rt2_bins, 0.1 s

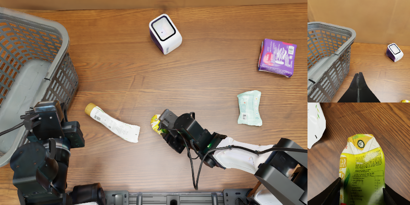R 231 19 27, 40 53 -75, 80 -60 0, 46. L 209 270 343, 95 9 -31, 9 -100 0, 0. Camera 19 47 907, 34 2 -94, -1 -100 -3

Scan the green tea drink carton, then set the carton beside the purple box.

0 129 128 138 128 128 128 145 128 128 128 128 128 128 255
